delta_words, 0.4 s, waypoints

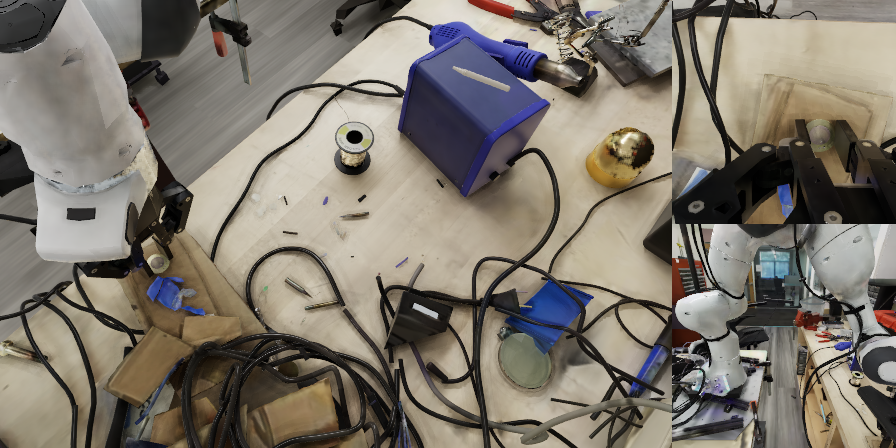R -221 506 207, -11 99 -5, 65 11 76, 25. Camera 555, 0 89 45, 100 0 0

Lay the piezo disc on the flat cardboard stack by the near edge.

R up 6 near 1 tipaway 0 close 25
